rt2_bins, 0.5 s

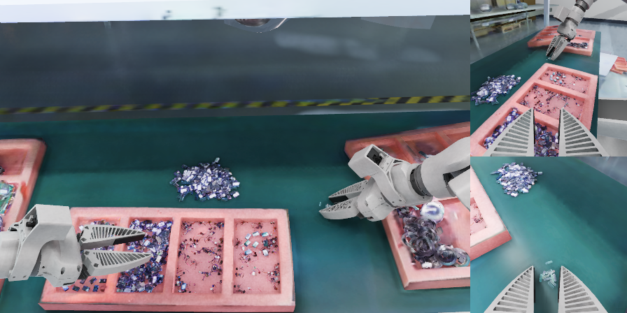R 535 -173 18, 35 47 -81, 81 -59 0, 37. L 391 220 116, 32 -78 -53, -92 -38 1, 38. Camera 10 46 796, 66 -1 -75, -3 -100 -1

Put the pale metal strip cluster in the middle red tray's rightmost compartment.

0 125 131 144 128 128 129 255 128 128 128 128 128 128 171
